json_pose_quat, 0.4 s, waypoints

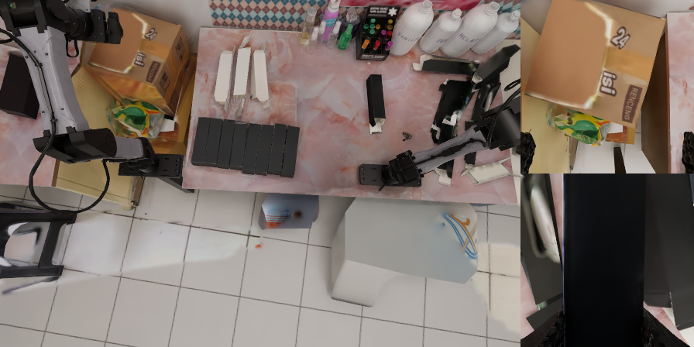R 197 -785 114, 24 -21 -95, -59 -81 3, 40. L 274 444 329, 50 2 -87, -1 -100 -2, 94. Camera -204 20 987, 19 1 -98, 5 -100 0
{"right": {"position": [0.197, -0.785, 0.114], "rotation": [0.066, 0.938, -0.305, 0.150], "gripper": 0.040}, "left": {"position": [0.274, 0.444, 0.329], "rotation": [0.011, -0.966, 0.006, -0.256], "gripper": 0.094}}

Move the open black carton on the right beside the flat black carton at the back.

{"right": {"position": [0.223, -0.787, 0.052], "rotation": [0.034, 0.962, -0.198, 0.185], "gripper": 0.038}, "left": {"position": [0.273, 0.444, 0.329]}}
